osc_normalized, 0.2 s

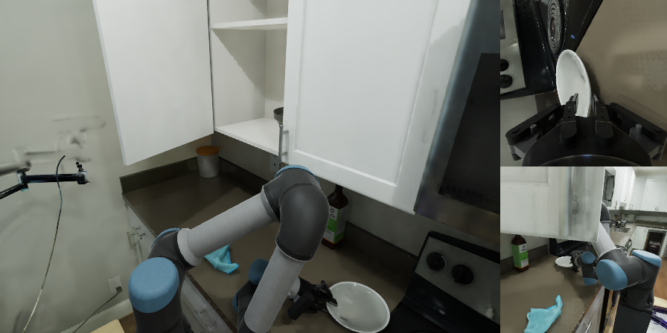R 471 -218 34, 65 -50 -58, -46 35 -82, 26. Camera -178 -551 828, 61 68 -40, 74 -67 0

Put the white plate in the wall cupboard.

[-0.001, 0.003, -0.001, 0.000, 0.000, 0.000, 1.00]
